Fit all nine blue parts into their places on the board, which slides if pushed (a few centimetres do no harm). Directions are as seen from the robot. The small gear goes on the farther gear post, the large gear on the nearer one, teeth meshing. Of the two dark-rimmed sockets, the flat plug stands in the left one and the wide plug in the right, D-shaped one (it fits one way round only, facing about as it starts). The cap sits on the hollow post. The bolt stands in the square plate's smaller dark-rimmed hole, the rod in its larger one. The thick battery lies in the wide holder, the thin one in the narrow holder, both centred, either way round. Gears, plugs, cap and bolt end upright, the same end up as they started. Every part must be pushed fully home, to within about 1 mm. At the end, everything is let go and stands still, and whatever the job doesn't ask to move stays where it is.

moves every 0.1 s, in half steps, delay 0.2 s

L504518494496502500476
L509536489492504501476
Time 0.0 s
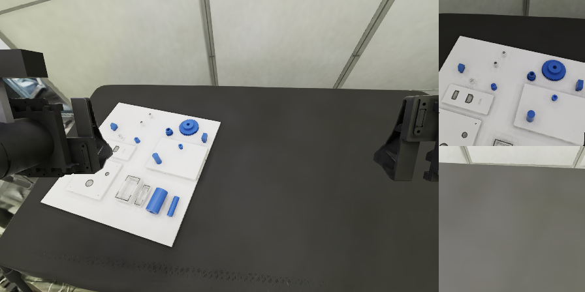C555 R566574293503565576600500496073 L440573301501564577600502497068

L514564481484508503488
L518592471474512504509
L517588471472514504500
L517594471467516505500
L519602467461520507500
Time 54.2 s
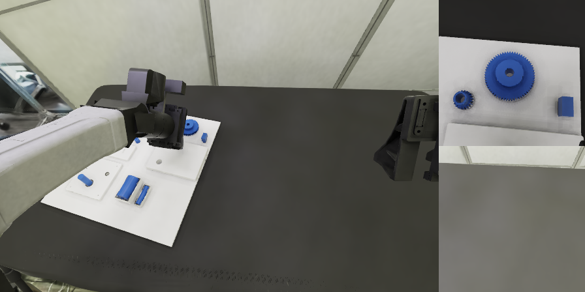C555 R566574293503565576600500496073 L465618336512580558598501478033

L501518508
L500516502
L498516498
L498518498
L498522500
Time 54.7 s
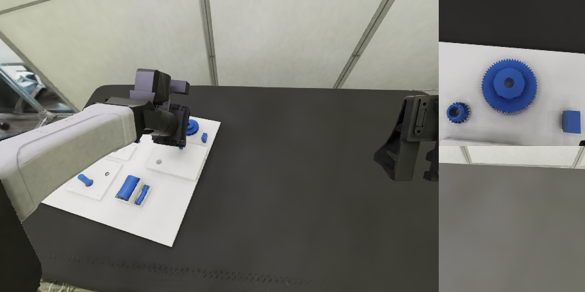C555 R566574293503565576600500496073 L465622339512581557598501478033

L498518500
L498512500
L498506500
L498506498
L498506496
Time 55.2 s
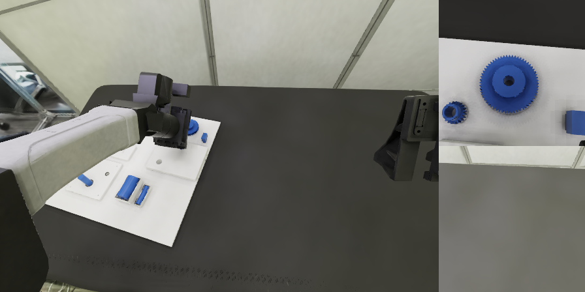C555 R566574293503565576600500496073 L465624339512582557598501478033

L498506496
L498506496
L498506496
L498506496
L498506496
L498506496
L498504496
L498504496
L498504496
L498504496498500500467
L498502498498500500467
L498502498500500500481
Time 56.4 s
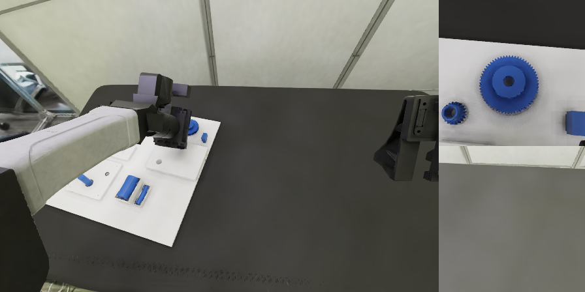C555 R566574293503565576600500496073 L465625339512582556598501478019

L498502498500500500491
L498502498500498500491
L498502498500498500491
hold
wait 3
L500496498
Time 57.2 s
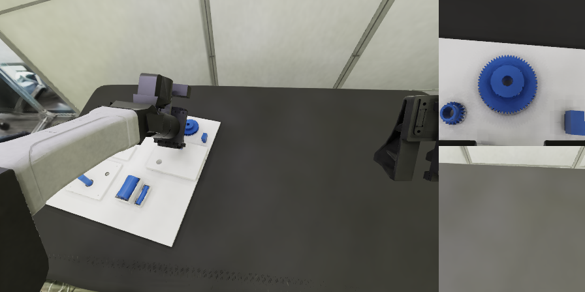C555 R566574293503565576600500496073 L466625339512581557598501478010

L500488498
L500478496502500498491
L498468496
L498456496504500498491
L498442496506500499491
L500442496506500499491
L500444496506500499491
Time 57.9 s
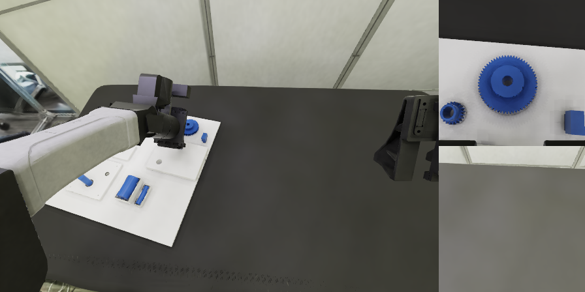C555 R566574293503565576600500496073 L466624339512581557598501478010

L500448496
L500456498
L498458498
L498458498
L500462498
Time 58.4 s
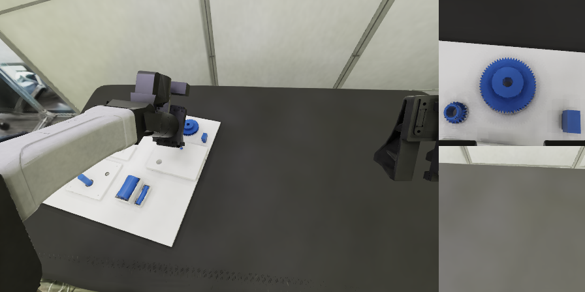C555 R566574293503565576600500496073 L466622339513581558598500478010

L502472500
L501484506
L501494508
L501496510
L503494512
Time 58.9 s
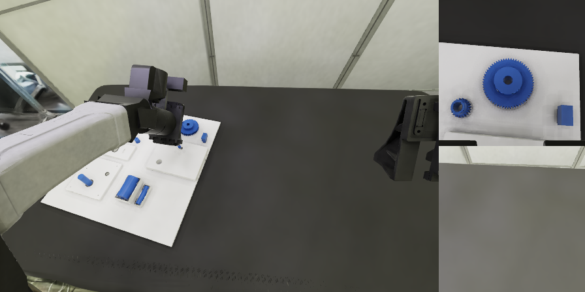C555 R566574293503565576600500496073 L465618337513581558598500478010

L503494510
L501498508
L500504504
L500504504
L502504502
